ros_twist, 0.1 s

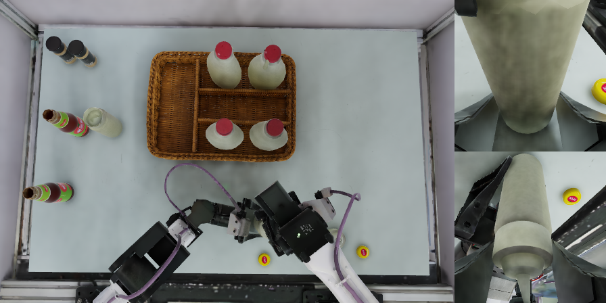R 211 -97 141, -1 1 -100, -87 -49 1, 56. L 212 -101 25, -19 -98 -4, -98 19 1, 58. Camera 302 1 1008, 11 0 -99, 1 -100 0

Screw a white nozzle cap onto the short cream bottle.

right_twist: {linear: {x: -0.005, y: -0.003, z: 0.001}, angular: {x: -0.01, y: 0.03, z: 0.01}}
right_gripper: {position: 0.054}
left_twist: {linear: {x: 0.000, y: 0.000, z: 0.000}, angular: {x: 0.00, y: 0.00, z: 0.00}}
left_gripper: {position: 0.040}
